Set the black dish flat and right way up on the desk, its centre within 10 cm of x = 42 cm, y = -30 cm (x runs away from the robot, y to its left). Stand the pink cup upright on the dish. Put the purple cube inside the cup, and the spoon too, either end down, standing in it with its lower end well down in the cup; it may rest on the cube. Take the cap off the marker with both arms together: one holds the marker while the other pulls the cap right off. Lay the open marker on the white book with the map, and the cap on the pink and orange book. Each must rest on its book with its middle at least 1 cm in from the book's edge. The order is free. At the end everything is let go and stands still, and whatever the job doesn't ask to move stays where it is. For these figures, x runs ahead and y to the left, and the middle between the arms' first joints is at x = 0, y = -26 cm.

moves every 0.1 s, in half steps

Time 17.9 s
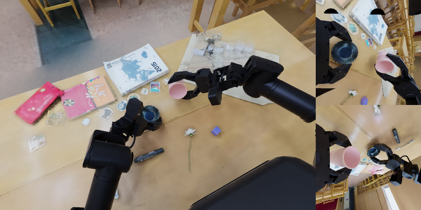C565 R515663346420560509448425541077e633618288 L494681325538571560584500446090e455646207

L501514498
L501508498500500500518
L500504500500500500518
L498500499500500500516
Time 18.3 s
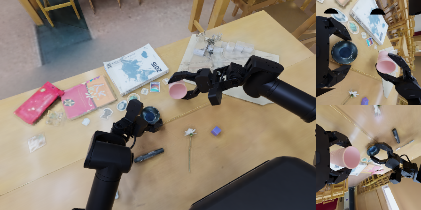C565 R515663346420560509448425541077e633618288 L494683325538570560584500446101e455647207

L498500499500500500510
L492482489
L486464478
L500444467501502498500
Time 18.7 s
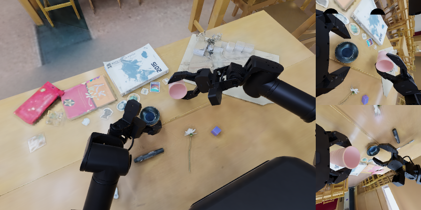C565 R515663346420560509448425541077e633618288 L493678321538571559584500446108e454646206

L521436459502504496500
L543448465504506495460
L556466471506506496460
L565482471504508497460
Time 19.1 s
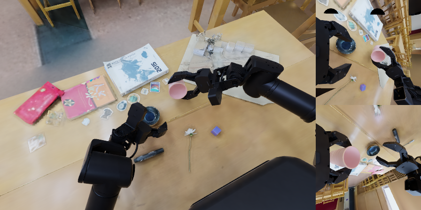C565 R515663346420560509448425541077e633618288 L501669315542568560582500443082e454647203

L568486472504508497461e512506493
L566490473504506497478
L567492470502508496488
L567494470503508495500
